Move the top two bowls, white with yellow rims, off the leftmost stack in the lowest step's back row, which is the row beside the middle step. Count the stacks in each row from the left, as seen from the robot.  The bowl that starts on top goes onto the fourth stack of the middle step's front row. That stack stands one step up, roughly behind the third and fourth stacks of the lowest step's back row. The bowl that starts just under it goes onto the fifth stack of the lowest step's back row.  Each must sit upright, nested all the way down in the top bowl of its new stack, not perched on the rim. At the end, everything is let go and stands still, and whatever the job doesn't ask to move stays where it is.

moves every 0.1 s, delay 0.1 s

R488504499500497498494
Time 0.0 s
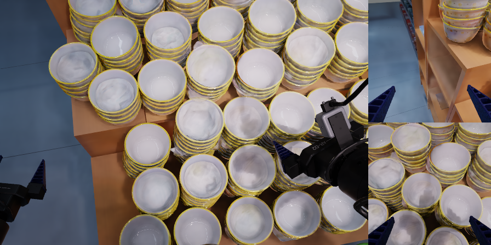C567 R556666318463560570587498548104e616630216 L402697313510530595599498490103e398701187

R476507497500495496494
R458513494499491494485
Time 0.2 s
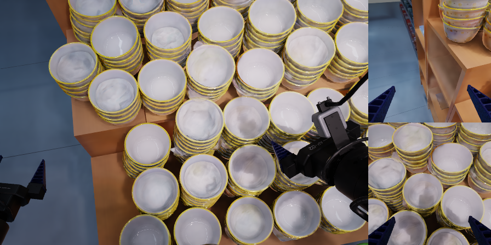C567 R553666319462561570587496550100e616629219 L402697313510530595599498490103e398701187

R447517493499488492488e499496557
R439520491498486490481e492495572
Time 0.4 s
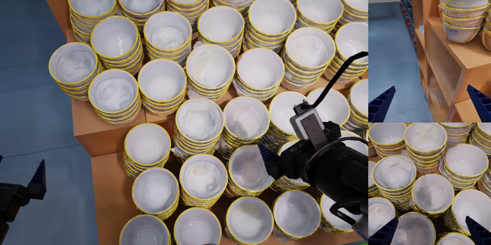C567 R544669318461563567583493555091e616627227 L402697313510530595599498490103e398701187

R436519491499485490486
R435519491499485490480
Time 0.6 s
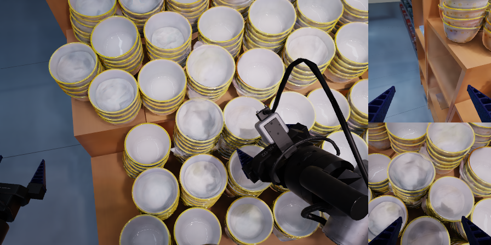C567 R532673317459567562577488563079e614626242 L402697313510530595599498490103e398701187

R436520491499485490486
R437521492499485490480
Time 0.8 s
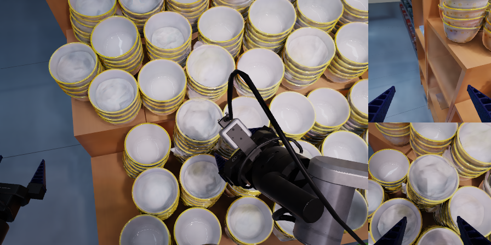C567 R518678315458571557568483571067e608624258 L402697313510530595599498490103e398701187

R439524491498486490486e439485555
R441528490498486490480e435485544
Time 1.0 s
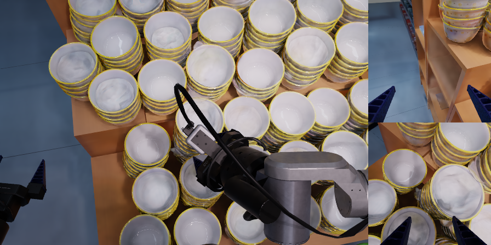C567 R505682314457574551559480578054e597622272 L402697313510530595599498490103e398701187

R444530491500486489486
R450531491499488491482
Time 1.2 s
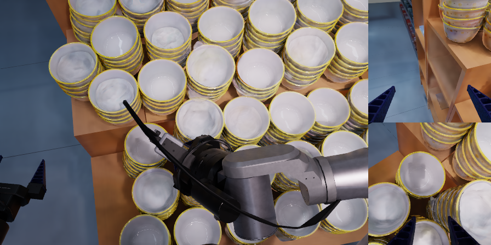C567 R493688312458578546549477584042e584620281 L402697313510530595599498490103e398701187

R455529491499490492488
R469522494499493494490
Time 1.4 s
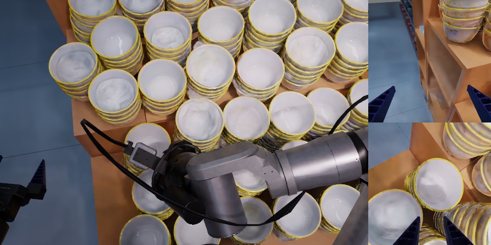C567 R483694310459581542540474588031e572620287 L402697313510530595599498490103e398701187

R479515496499495496495
R491507500500498498500
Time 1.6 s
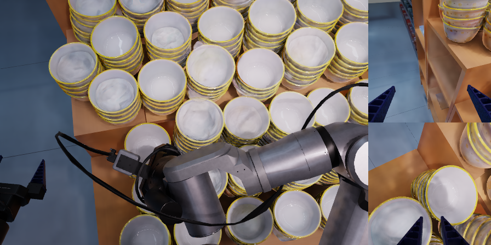C567 R477698309460583539534474590025e564621290 L402697313510530595599498490103e398701187

R497502500
hold
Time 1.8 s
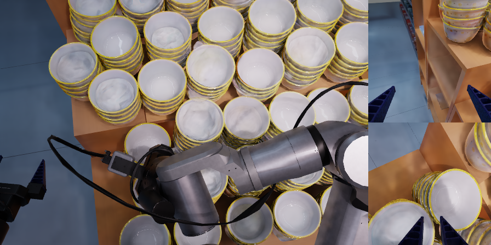C567 R475699309460583539533473591024e562622291 L402697313510530595599498490103e398701187

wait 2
R496508503
R492515506499500500500
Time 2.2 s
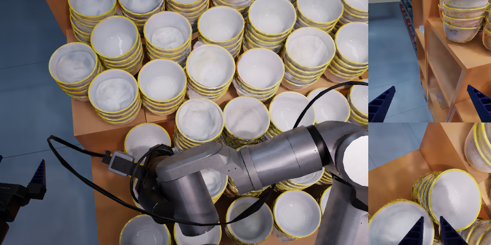C567 R475699309460583539533473590024e561622291 L402697313510530595599498490103e398701187

R491519507
R490519508
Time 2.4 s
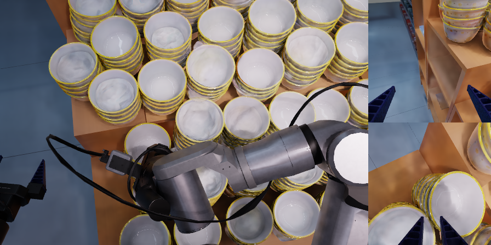C567 R473703310460583539533474591024e559624292 L402697313510530595599498490103e398701187

R492518506
R494515505
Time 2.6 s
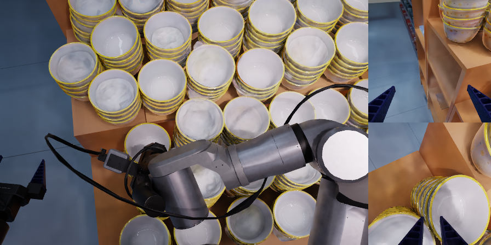C567 R471706312460583539533474591024e557626293 L402697313510530595599498490103e398701187

R496509504
R498505502
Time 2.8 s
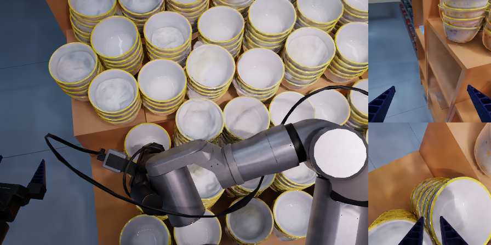C567 R470709313460583538533474591024e556627294 L402697313510530595599498490103e398701187

R499502501499500501476
R500502500499500501476
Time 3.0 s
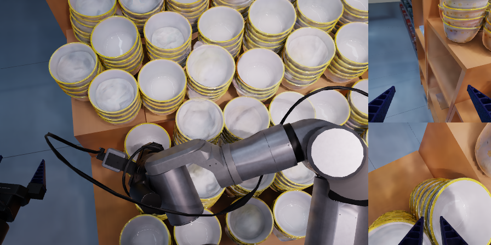C567 R470709313460583538533474591018e556628294 L402697313510530595599498490103e398701187

R501501501500500500488
hold
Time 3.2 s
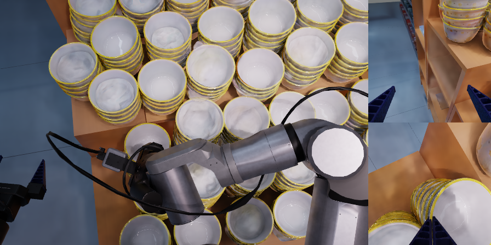C567 R469710313460583538533475591004e556628294 L402697313510530595599498490103e398701187

hold
hold
R502489498
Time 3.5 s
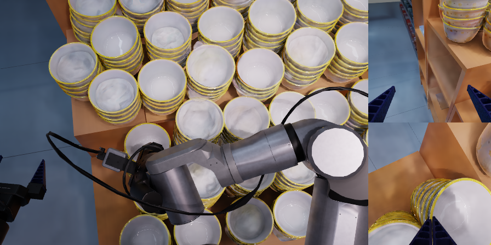C567 R469710313460583538533475591003e556628294 L402697313510530595599498490103e398701187

R504477496
R503464495
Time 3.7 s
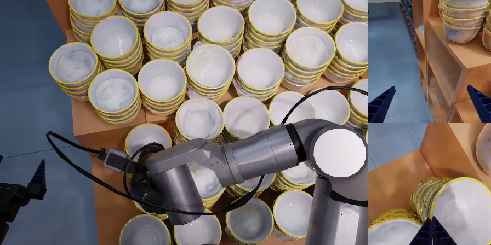C567 R471708312461584537533475591003e557627294 L402697313510530595599498490103e398701187

R503458494
R503462493
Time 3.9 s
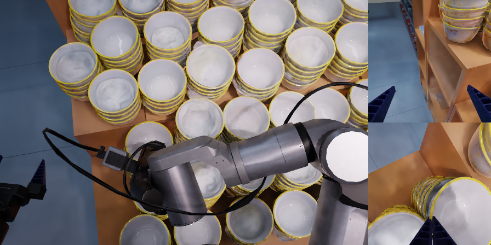C567 R472701311461584537533475591003e558623292 L402697313510530595599498490103e398701187

R503468493
R501483496
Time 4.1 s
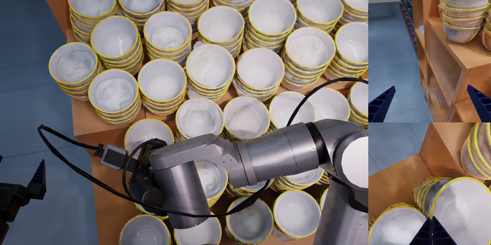C567 R473694310461584537533475591003e560620290 L402697313510530595599498490103e398701187

R498492500e501493496
R499498500e500495497
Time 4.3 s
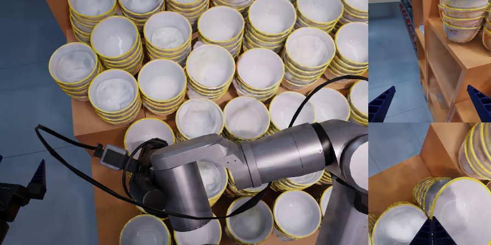C567 R473691309460584538533475591003e561618289 L402697313510530595599498490103e398701187

R499498501
R499498501
